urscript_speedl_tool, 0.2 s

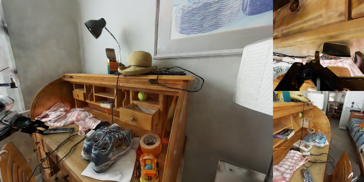R -658 412 618, 80 56 23, -33 8 94, 66. Camera 438, 0 19 98, 100 -1 0

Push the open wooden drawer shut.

speedl(in_tool([-0.001, -0.002, 0.001, 0.00, 0.00, 0.00]), a=5)
rq_move(51)
